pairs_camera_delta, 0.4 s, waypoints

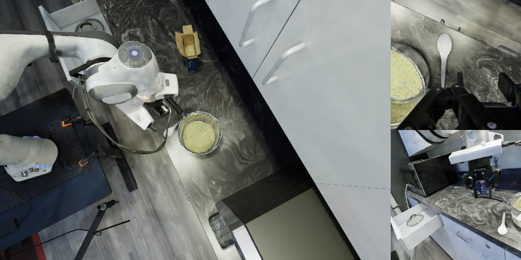R -145 -79 775, -4 26 97, -77 -63 14, 52. Camera 897, 0 -21 -98

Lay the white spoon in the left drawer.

position x=-6 y=+53 z=-36 rotation rx=+6.3 ry=+5.9 rz=+3.3 grip=+1
